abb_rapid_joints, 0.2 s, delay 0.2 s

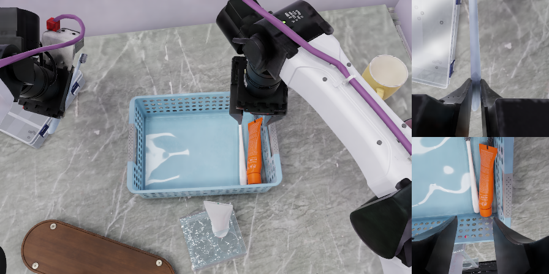R joints 25 133 135 -83 7 36, 410 -114 146, 20 -5 -98, -21 -98 1, 44. L joints -7 129 118 -58 0 16, 494 257 113, 38 -4 -92, -37 -92 -11, 11. Camera 134 15 743, 38 -6 -92, -14 -99 0
T_ROB_R: MoveAbsJ [24.8,132.8,134.8,-83.3,7.2,36.3], vmax, fine, tool0;
T_ROB_R: g_MoveTo 43.8;
T_ROB_L: MoveAbsJ [-6.8,128.5,117.9,-57.7,-0.5,16.4], vmax, fine, tool0;
T_ROB_L: g_MoveTo 10.9;

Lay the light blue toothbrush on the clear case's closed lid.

T_ROB_R: MoveAbsJ [24.8,133.2,134.8,-83.3,7.2,36.3], vmax, fine, tool0;
T_ROB_R: g_MoveTo 44.5;
T_ROB_L: MoveAbsJ [-0.1,135.5,127.5,-61.1,2.0,24.6], vmax, fine, tool0;
T_ROB_L: g_MoveTo 0.0;
